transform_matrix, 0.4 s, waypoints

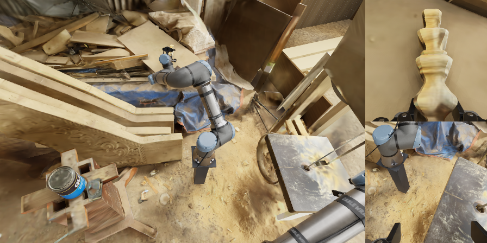R 429 -59 1005, -24 52 -82, 90 43 1, 87. L -242 1173 655, 9 79 -61, 99 -13 -2, 46. Camera -155 -246 1698, 1 58 -82, 100 -2 0
right matrix: -0.352 0.905 -0.240 0.429 0.739 0.426 0.521 -0.059 0.574 0.006 -0.819 1.005; gripper: 0.087
left matrix: 0.091 0.992 0.090 -0.242 0.606 -0.127 0.785 1.173 0.790 -0.017 -0.613 0.655; gripper: 0.046

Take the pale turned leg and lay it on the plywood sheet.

right matrix: -0.351 0.905 -0.241 0.429 0.740 0.426 0.521 -0.059 0.574 0.005 -0.819 1.005; gripper: 0.088
left matrix: 0.092 0.992 0.090 -0.242 0.604 -0.128 0.787 1.173 0.791 -0.018 -0.611 0.654; gripper: 0.013
